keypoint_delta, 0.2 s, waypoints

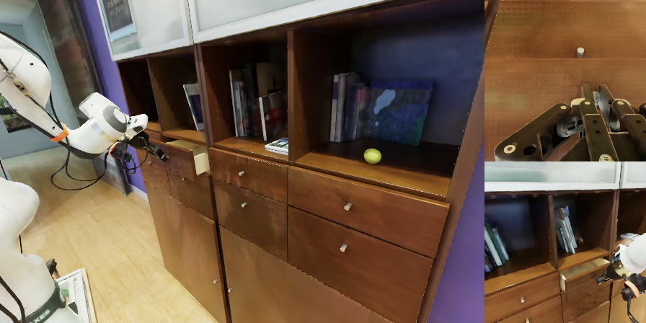R -355 322 924, 42 79 45, -73 0 68, 13. Camera 252, -3 36 93, 100 7 0

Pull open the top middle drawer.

R459501457492498509510498491
